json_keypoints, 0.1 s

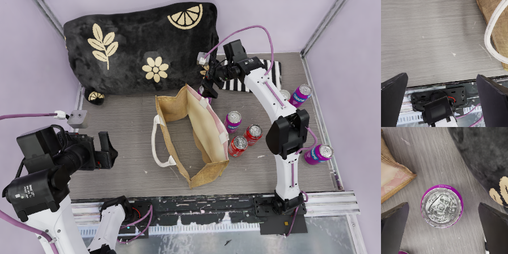R 485 -37 147, 20 75 -63, 96 -28 -3, 85. L 171 307 299, 63 -15 -77, -10 -99 12, 85. Camera -1 36 910, 37 0 -93, -4 -100 -2
{"right": {"points": [461.1, -126.8, 223.5, 434.4, -22.3, 149.1, 535.4, -51.9, 145.8]}, "left": {"points": [96.4, 325.1, 390.9, 166.3, 254.7, 305.3, 176.5, 358.8, 292.9]}}

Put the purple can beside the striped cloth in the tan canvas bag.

{"right": {"points": [458.5, -126.6, 209.4, 432.7, -21.8, 134.8, 533.9, -51.8, 132.5]}, "left": {"points": [96.4, 325.0, 391.0, 166.3, 254.4, 305.4, 176.5, 358.8, 292.8]}}
